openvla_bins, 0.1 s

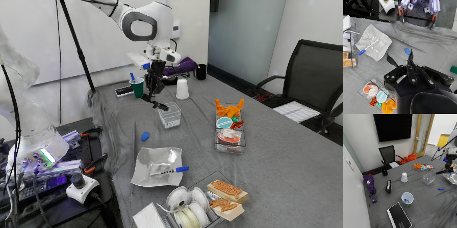R -84 -71 776, -17 86 49, -52 -50 69, 4. Camera 608, -7 -82 -57

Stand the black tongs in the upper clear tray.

129 116 144 121 138 136 1
